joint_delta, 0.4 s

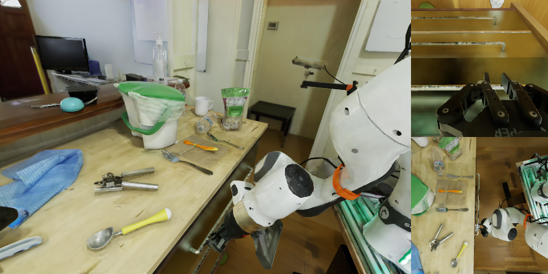R joints 69 44 -55 -140 -50 198 97, 516 134 -126, 47 -13 -87, 29 96 1, 29. Camera 470 524 410, 20 -87 -45, -97 -25 5

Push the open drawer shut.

R422515537564481486478499
